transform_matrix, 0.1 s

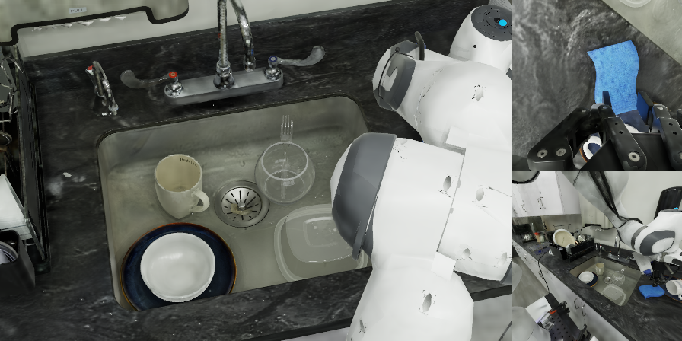R 538 -309 107, 18 -4 -98, 82 56 12, 36. Camera -208 169 1165, 57 -11 -82, -19 -98 0
matrix: -0.547 0.818 0.179 0.538 0.826 0.562 -0.043 -0.309 -0.136 0.125 -0.983 0.107; gripper: 0.036

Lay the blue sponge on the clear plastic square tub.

matrix: -0.548 0.818 0.175 0.539 0.826 0.562 -0.042 -0.311 -0.133 0.121 -0.984 0.106
